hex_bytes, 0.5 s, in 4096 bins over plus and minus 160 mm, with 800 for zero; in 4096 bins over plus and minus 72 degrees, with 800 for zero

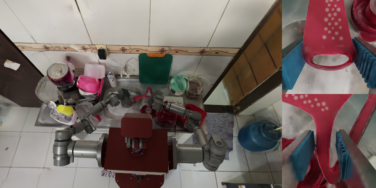R 65 1264 619, -20 89 41, 74 -14 66, 26. L -72 1280 613, 50 82 27, 29 13 -95, 50. Camera 1508, -1 89 46, 100 1 0

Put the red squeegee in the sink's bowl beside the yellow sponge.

7F97F17A880D8028028A17FC7F98047FF7FB800E6F
